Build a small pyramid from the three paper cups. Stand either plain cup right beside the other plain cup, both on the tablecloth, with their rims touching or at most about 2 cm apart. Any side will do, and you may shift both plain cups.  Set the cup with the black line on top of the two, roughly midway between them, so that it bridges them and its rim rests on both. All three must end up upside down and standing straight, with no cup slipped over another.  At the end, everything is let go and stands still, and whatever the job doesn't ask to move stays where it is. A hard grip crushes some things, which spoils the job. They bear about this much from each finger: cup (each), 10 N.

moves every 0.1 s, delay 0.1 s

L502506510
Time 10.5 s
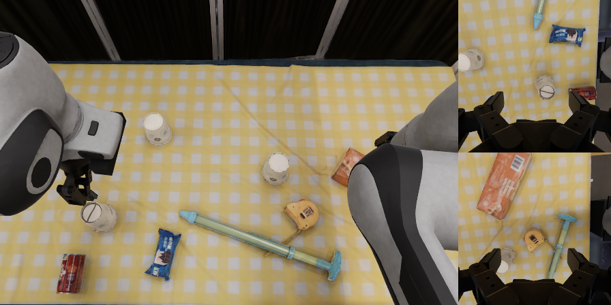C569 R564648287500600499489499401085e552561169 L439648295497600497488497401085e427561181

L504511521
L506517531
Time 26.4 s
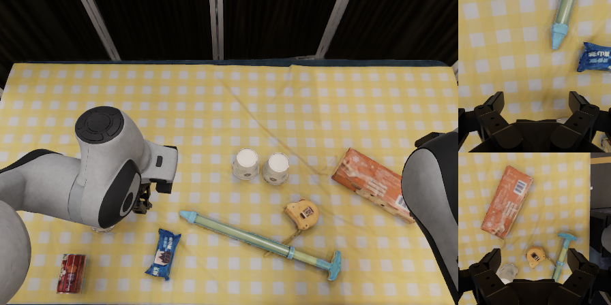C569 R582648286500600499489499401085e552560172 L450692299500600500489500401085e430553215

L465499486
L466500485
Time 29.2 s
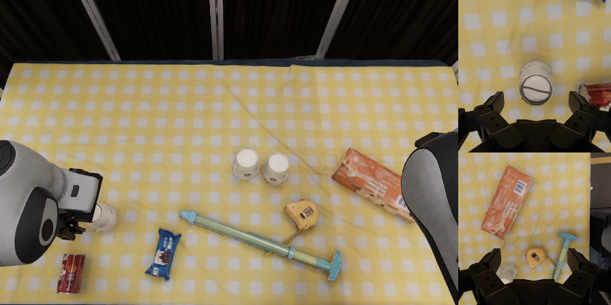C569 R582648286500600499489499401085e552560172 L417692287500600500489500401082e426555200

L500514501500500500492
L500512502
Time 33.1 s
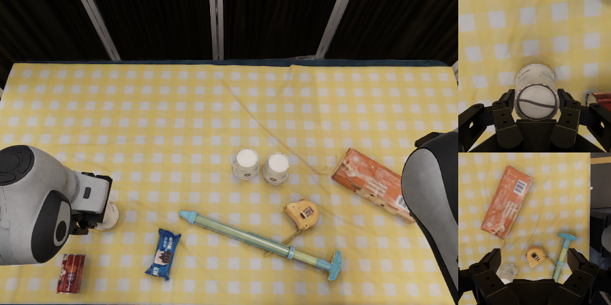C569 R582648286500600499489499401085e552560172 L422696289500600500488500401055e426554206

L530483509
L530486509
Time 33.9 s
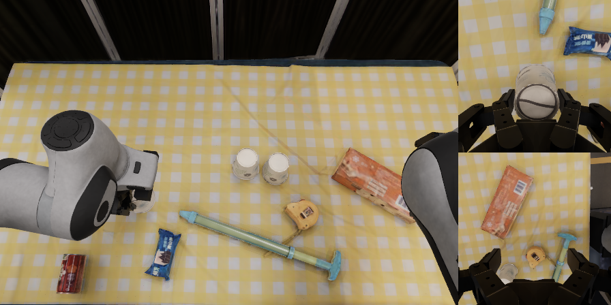C569 R582648286500600499489499401085e552560172 L449685297500600500488500401055e427554204

L532493510
L532493510
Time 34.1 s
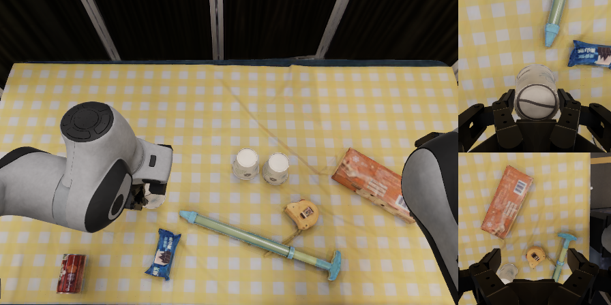C569 R582648286500600499489499401085e552560172 L455684299500600500488500401055e428554207

L532493511
L532494511
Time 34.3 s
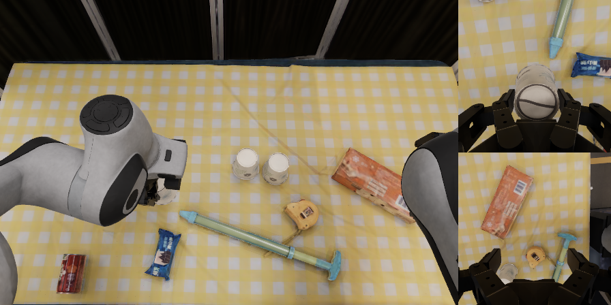C569 R582648286500600499489499401085e552560172 L462682301500600500488500401055e430553210

L533495511
L532495510
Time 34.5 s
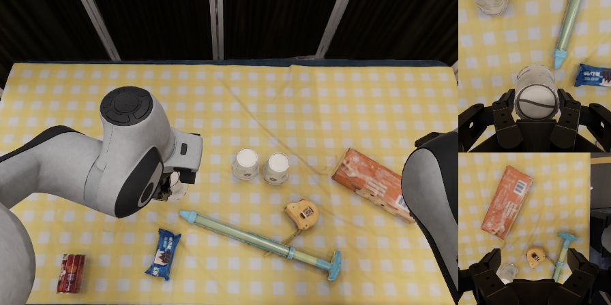C569 R582648286500600499489499401085e552560172 L469681303500600500488500401055e431553213

L532494511
L532494511
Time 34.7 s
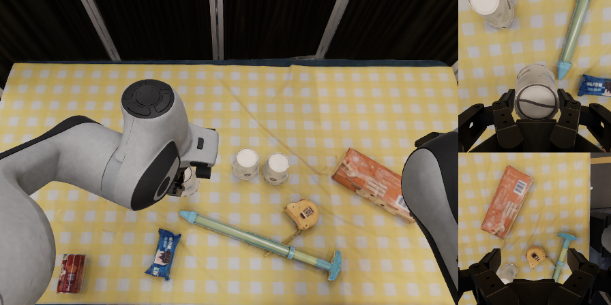C569 R582648286500600499489499401085e552560172 L476680305500600500489500401055e433553216

L533495511
L533495510
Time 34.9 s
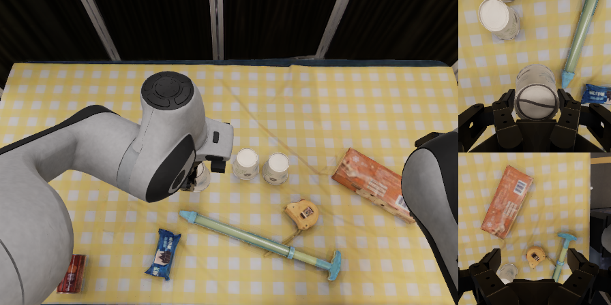C569 R582648286500600499489499401085e552560172 L483679308500600500488500401055e435553220

L532495511
L531495511
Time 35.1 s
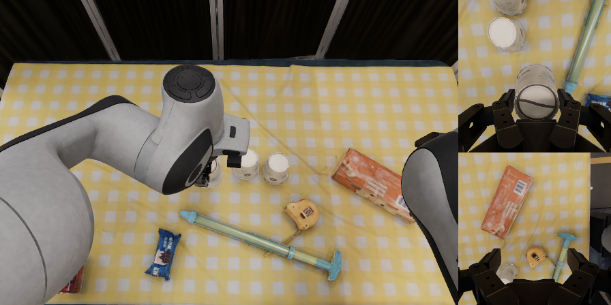C569 R582648286500600499489499401085e552560172 L490678310500600500489500401055e437554224

L532496512
L532496512
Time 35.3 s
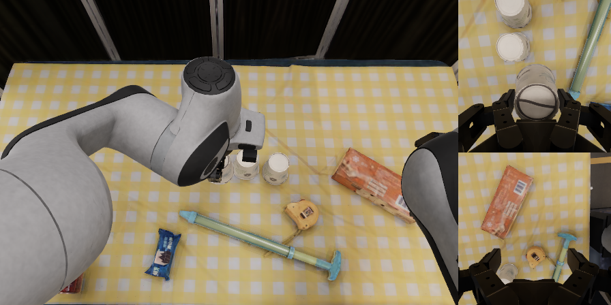C569 R582648286500600499489499401085e552560172 L497677312500600500489500401055e440554227

L529496511
L517498507
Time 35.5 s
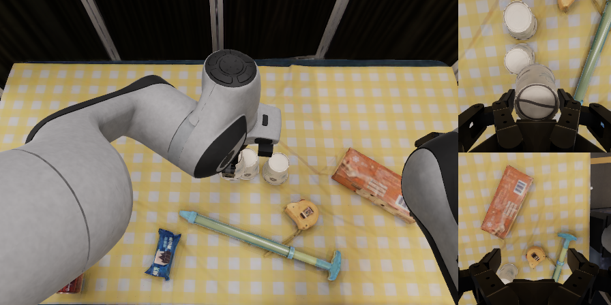C569 R582648286500600499489499401085e552560172 L504676314500600500489500401055e442555231

L513500505
L513501505
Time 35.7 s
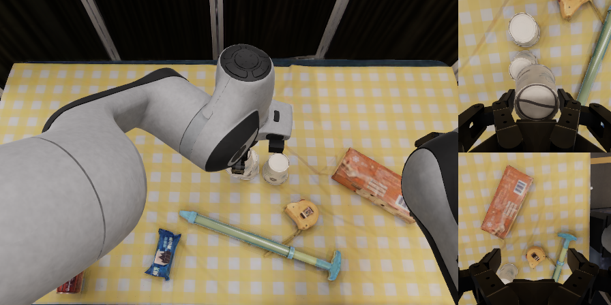C569 R582648286500600499489499401085e552560172 L506676315500600500489500401055e443556233

L516501506
L512501505
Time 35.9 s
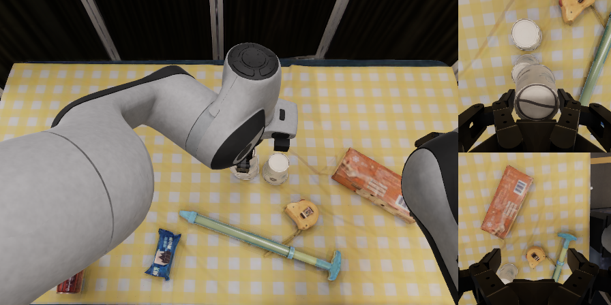C569 R582648286500600499489499401085e552560172 L510676316500600500489500401055e444557235

L507500504
L506500503
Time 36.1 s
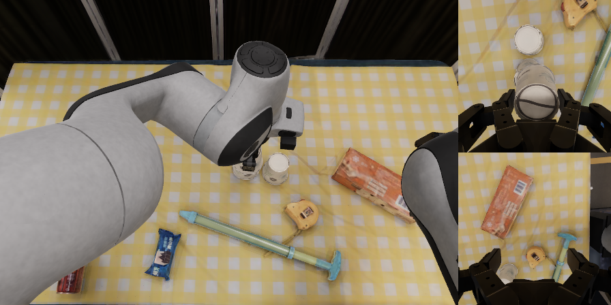C569 R582648286500600499489499401085e552560172 L512676317500600500489500401055e445557236

L507500502
L507501503
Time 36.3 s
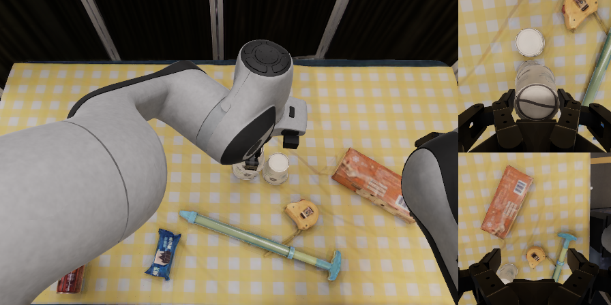C569 R582648286500600499489499401085e552560172 L513677317500600500489500401055e446557237

L506500503
L505500503
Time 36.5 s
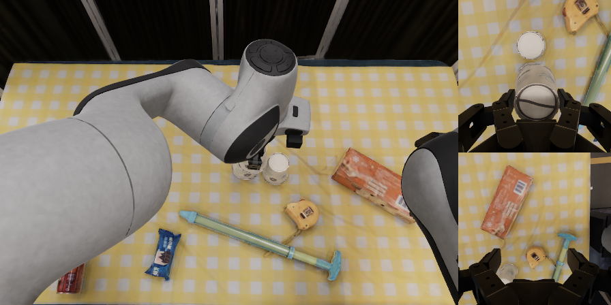C569 R582648286500600499489499401085e552560172 L515677318500600500489500401055e446558238

L503500502
hold
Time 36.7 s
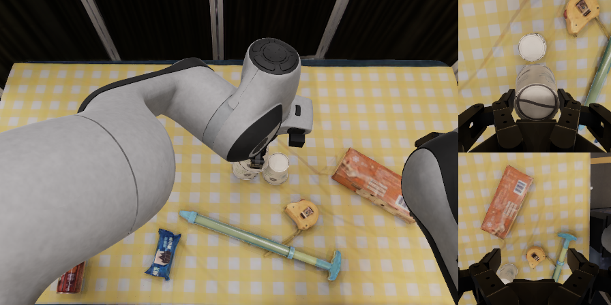C569 R582648286500600499489499401085e552560172 L515677318500600500489500401055e447558239

hold
hold
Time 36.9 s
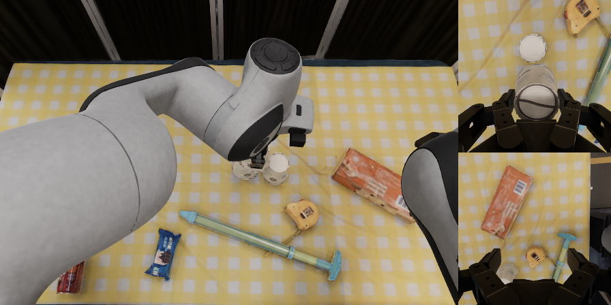C569 R582648286500600499489499401085e552560172 L515677318500600500489500401055e447558239

hold
L506503502
L511505503
L513506504
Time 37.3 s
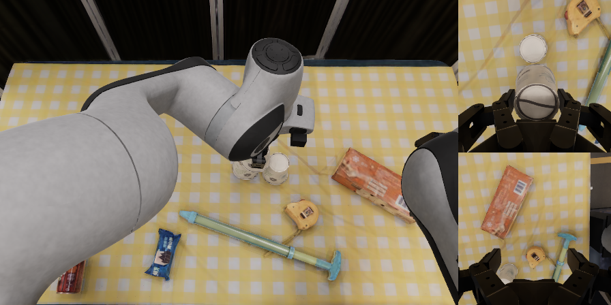C569 R582648286500600499489499401085e552560172 L517678318500600500489500401055e448559241

L507504503
L503504502
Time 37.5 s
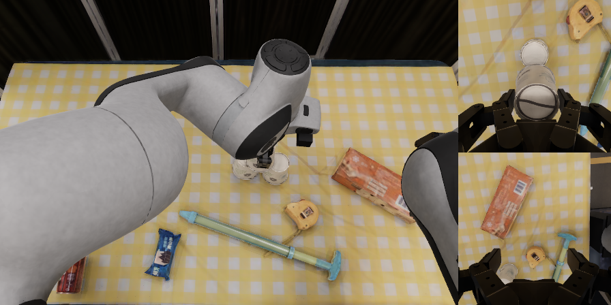C569 R582648286500600499489499401085e552560172 L519679319500600500489500401055e449560242

L503505501
L504508502
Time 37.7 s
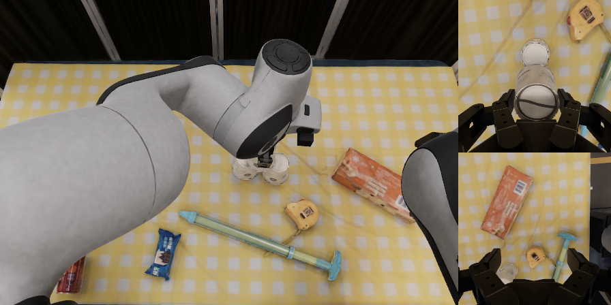C569 R582648286500600499489499401085e552560172 L520680319500600500489500401055e449560243

L505507502
L503505502
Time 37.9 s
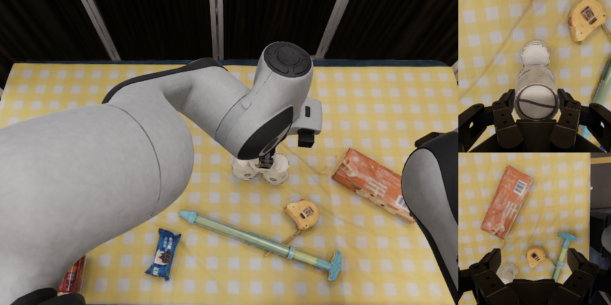C569 R582648286500600499489499401085e552560172 L520681319500600500489500401055e450561244

L502503501
L501504501
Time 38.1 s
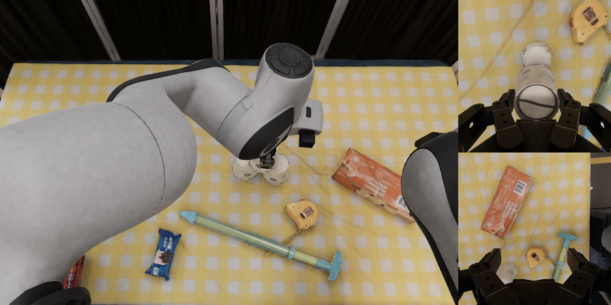C569 R582648286500600499489499401085e552560172 L521682319500600500489500401055e450561245

L501503501501500500530
L501502500501500500530
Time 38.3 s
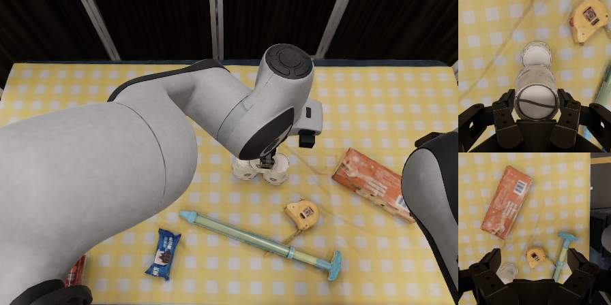C569 R582648286500600499489499401085e552560172 L521683320500600500489500401058e450561245

L500500500501500499527
L500500500500500499519
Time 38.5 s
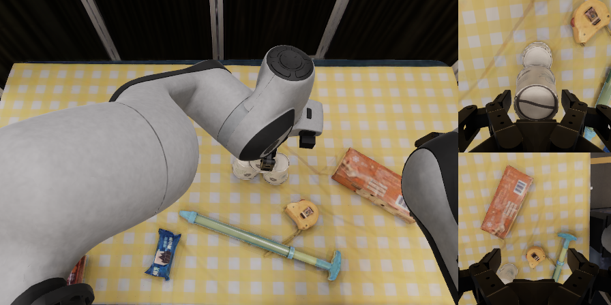C569 R582648286500600499489499401085e552560172 L521683320500600500489500401074e450561245

L499500500500500500510
hold
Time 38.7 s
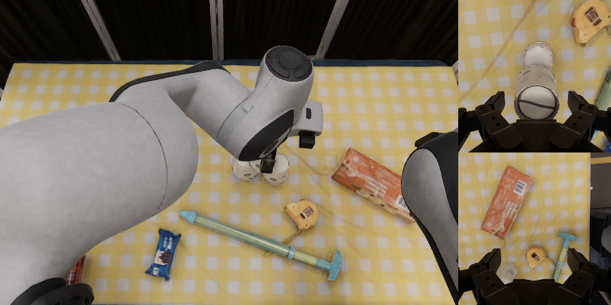C569 R582648286500600499489499401085e552560172 L521683320500600500489500401085e450561245

hold
hold
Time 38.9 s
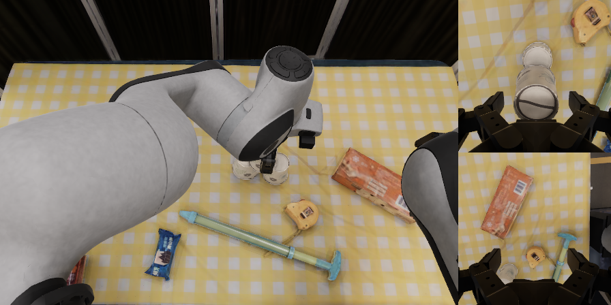C569 R582648286500600499489499401085e552560172 L521683320500600500489500401084e450561245

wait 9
L500487500
L500474500
L497459498
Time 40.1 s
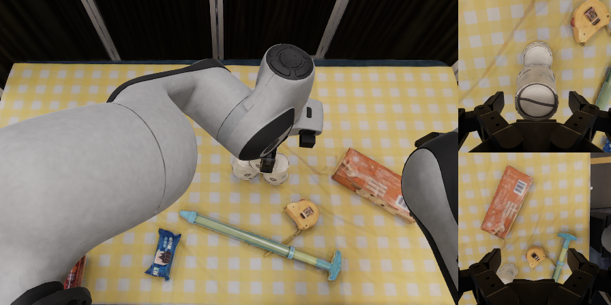C569 R582648286500600499489499401085e552560172 L521678320499600501489501401084e449560242

L494456497
L478462494
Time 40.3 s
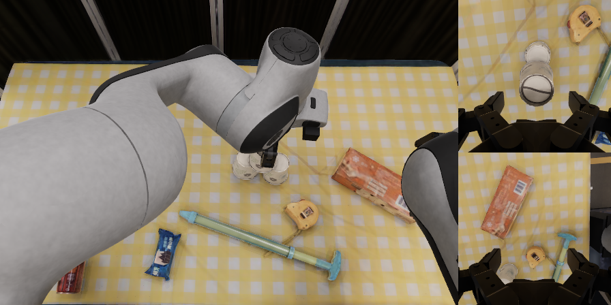C569 R582648286500600499489499401085e552560172 L520668319499600501489501401084e447558238

L463468492
L467483492
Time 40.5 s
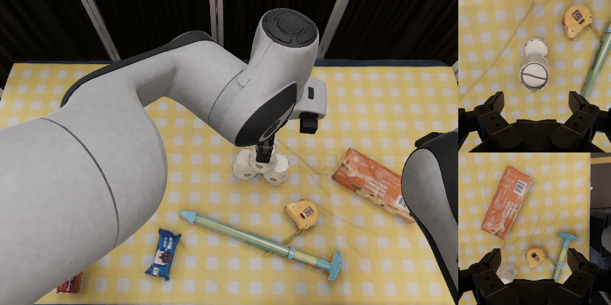C569 R582648286500600499489499401085e552560172 L512661318499600501489500401084e443556231

L484493494
L497501497
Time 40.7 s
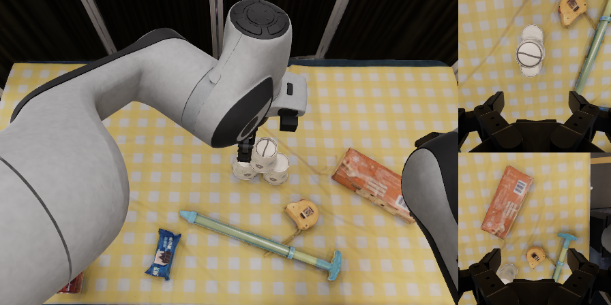C569 R582648286500600499489499401085e552560172 L508658317499600501489501401084e441555227

L496500499
L493498500
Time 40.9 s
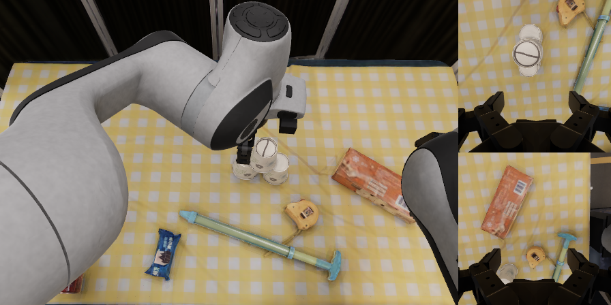C569 R582648286500600499489499401085e552560172 L507659317499600501489501401084e440554227

L493497498
L494498497
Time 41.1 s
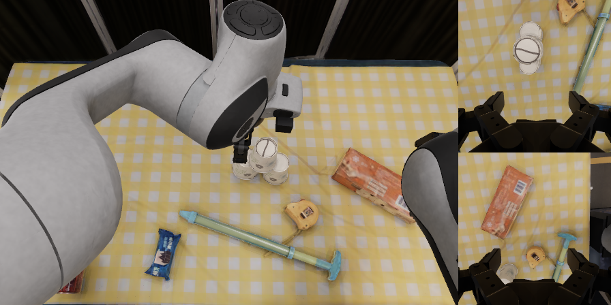C569 R582648286500600499489499401085e552560172 L506658317499600501489501401084e440554226

L495498498
L497500499
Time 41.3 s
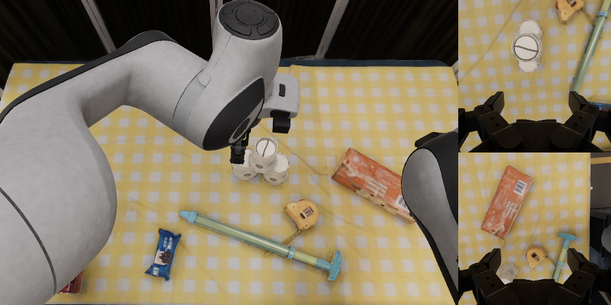C569 R582648286500600499489499401085e552560172 L504657316499600501489501401084e439554225

hold
hold
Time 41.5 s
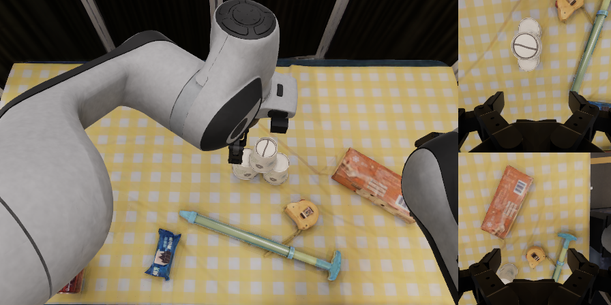C569 R582648286500600499489499401085e552560172 L504657316499600501489500401084e439554224

hold
hold
hold
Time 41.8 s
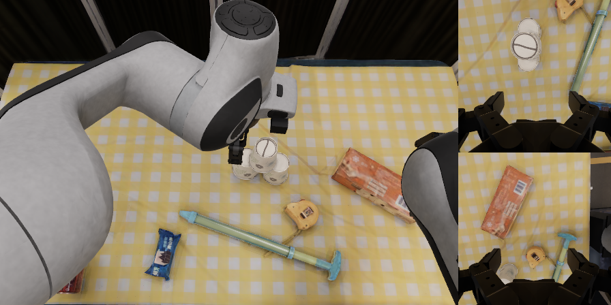C569 R582648286500600499489499401085e552560172 L504657316499600500489500401084e439554224

hold
hold
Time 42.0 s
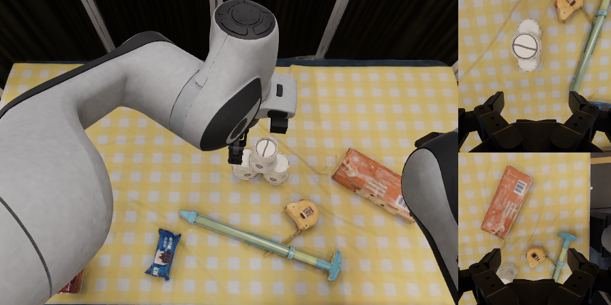C569 R582648286500600499489499401085e552560172 L504657316500600500489500401084e439554224

hold
hold
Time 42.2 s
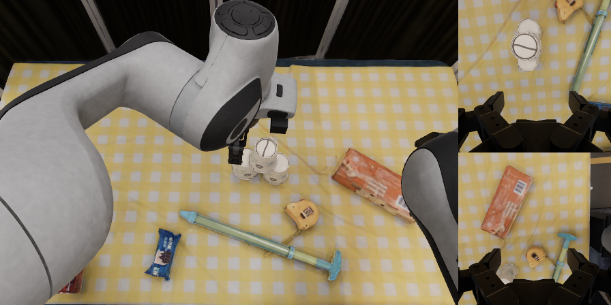C569 R582648286500600499489499401085e552560172 L504657316500600500489500401084e439554224

hold
hold
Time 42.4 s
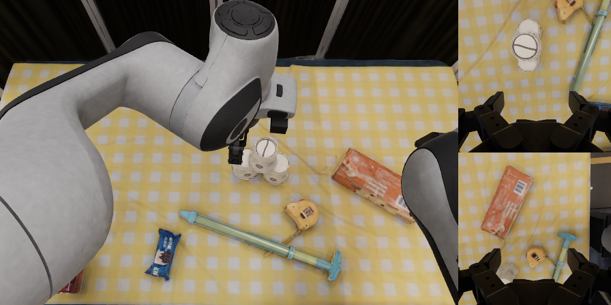C569 R582648286500600499489499401085e552560172 L504658316500600500489500401084e439554224

hold
hold
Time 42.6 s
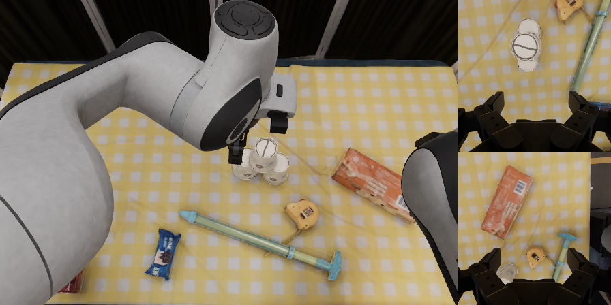C569 R582648286500600499489499401085e552560172 L504658316500600500489500401084e439554224

hold
hold
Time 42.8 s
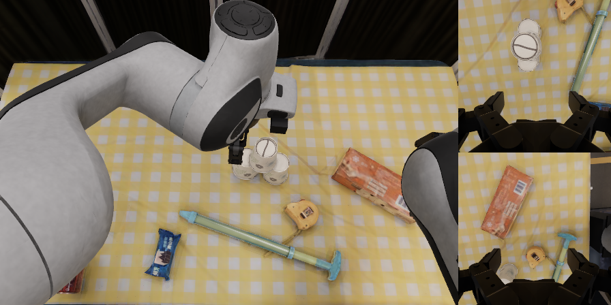C569 R582648286500600499489499401085e552560172 L504658316500600500489500401084e439554224

hold
hold
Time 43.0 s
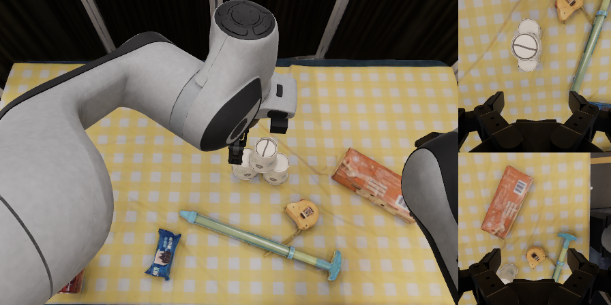C569 R582648286500600499489499401085e552560172 L504658316500600500489500401084e439554224

done
